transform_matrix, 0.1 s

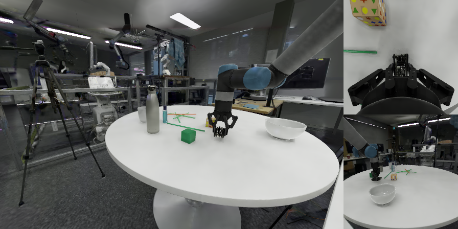R 514 62 36, 0 0 -100, -87 -49 0, 40. Camera 175 566 270, 81 -52 -26, -54 -84 1
matrix: 0.492 -0.871 -0.001 0.514 -0.871 -0.492 -0.001 0.062 0.000 0.001 -1.000 0.036; gripper: 0.040

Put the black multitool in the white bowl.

matrix: 0.492 -0.871 0.001 0.501 -0.871 -0.492 -0.001 0.039 0.001 0.000 -1.000 0.093; gripper: 0.000
